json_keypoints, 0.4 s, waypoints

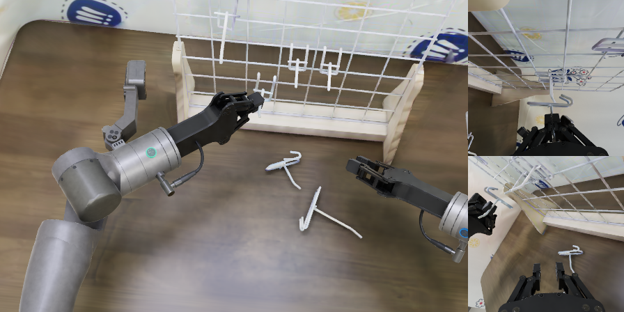R 496 -108 138, 49 83 -25, 52 -51 -68, 21. L 542 46 214, 63 -76 -12, 10 -8 99, 3. Camera 131 36 905, 42 4 -90, 10 -100 0
{"right": {"points": [436.8, -208.3, 167.7, 484.9, -97.6, 151.6, 506.4, -118.7, 123.5]}, "left": {"points": [466.1, 137.3, 229.0, 543.1, 44.6, 225.5, 540.8, 46.4, 202.9]}}

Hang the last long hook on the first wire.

{"right": {"points": [425.3, -217.7, 151.2, 457.0, -106.1, 114.2, 487.8, -128.2, 97.2]}, "left": {"points": [477.8, 140.2, 236.6, 557.8, 50.3, 239.6, 554.2, 48.6, 220.0]}}
